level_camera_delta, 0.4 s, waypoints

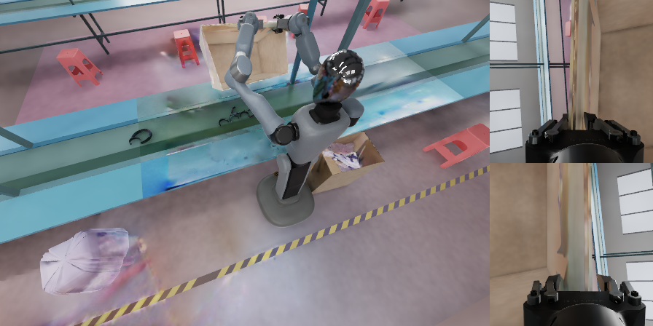R 194 569 1379, -35 37 86, -1 -92 39, 55. L -28 553 1318, -19 39 90, 5 92 -39, 19. Camera 1150, 0 89 46, 100 0 0

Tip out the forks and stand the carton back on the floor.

R519480453506491502530 L499501500500500500481
